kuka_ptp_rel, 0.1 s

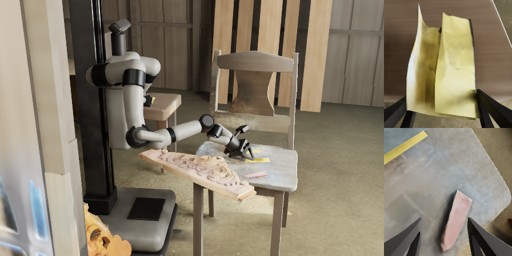R joints -9 30 -27 -114 -12 51 -24, 548 -108 72, 65 26 -72, 67 -64 37, 49. L joints 22 33 92 -59 18 30 -20, -74 804 17, 13 81 -57, 99 -17 -1, 63. Camera 479 -1818 827, -9 93 -34, 100 10 0

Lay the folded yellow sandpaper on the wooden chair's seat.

R: PTP_REL {A1 0.06, A2 -0.34, A3 0.34, A4 0.07, A5 0.34, A6 0.56, A7 -0.03}
R: GRIP(49.0)
L: PTP_REL {A1 -0.33, A2 0.67, A3 -0.03, A4 1.28, A5 0.01, A6 -0.23, A7 0.43}
L: GRIP(57.2)
